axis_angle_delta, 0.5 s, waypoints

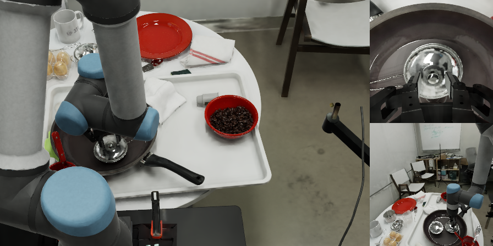R 377 9 75, 0 1 -100, -34 94 1, 34. Camera -393 -163 1084, 63 -3 -77, -5 -100 0

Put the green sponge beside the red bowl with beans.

position: 0.0 0.0 5.0; rotation: -0.09 0.10 -0.99 5.4; gripper: 7.4
